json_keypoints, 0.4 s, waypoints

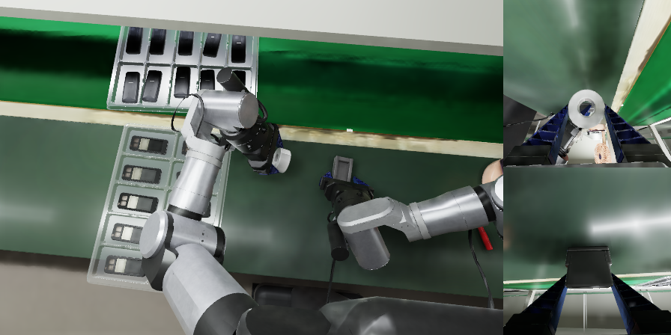R 355 13 22, 57 -7 -82, 12 99 0, 71. L 371 201 87, -5 -42 -91, 99 -13 0, 63. Camera 126 251 876, 26 2 -96, 9 -100 0
{"right": {"points": [286.9, 21.0, 120.0, 350.0, -32.2, 21.8, 360.9, 57.8, 21.9]}, "left": {"points": [377.4, 251.4, 195.4, 412.6, 195.8, 86.8, 329.9, 206.2, 86.6]}}

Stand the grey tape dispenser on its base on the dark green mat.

{"right": {"points": [286.5, 21.2, 119.8, 348.9, -32.9, 21.5, 360.4, 57.8, 21.3]}, "left": {"points": [377.3, 234.9, 194.0, 392.0, 182.0, 85.3, 350.1, 187.2, 85.2]}}
